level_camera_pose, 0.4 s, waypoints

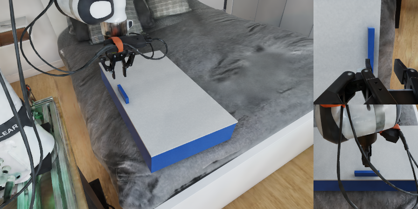R -197 426 694, -13 99 -3, -89 -13 -44, 42. Camera 682, -7 65 76, 99 11 0
R451607424487599497411487456042

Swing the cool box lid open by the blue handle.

R448631426487599499411488455042
